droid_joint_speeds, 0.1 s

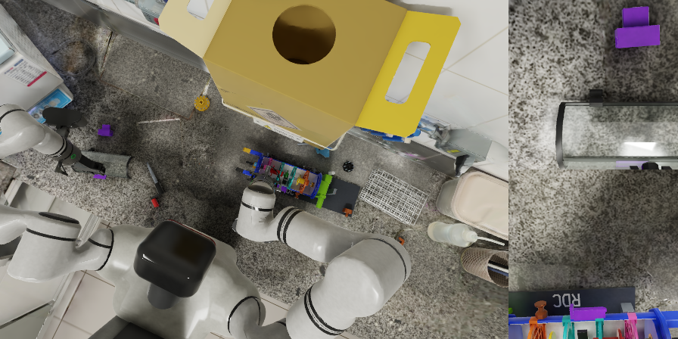R joints -67 -60 7 -117 -82 -50 -264, 289 -85 116, 25 2 -97, -8 100 0, 11. L joints 11 -48 92 114 90 92 -213, 99 403 46, -19 -6 -98, 29 -96 0, 24. Camera 216 -84 933, 10 4 -99, 41 -91 0

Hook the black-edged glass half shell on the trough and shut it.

[0.00, -0.01, 0.00, 0.01, 0.00, 0.00, 0.00, 0.84, 0.00, 0.00, 0.00, 0.00, 0.00, 0.00, 0.00, 1.00]
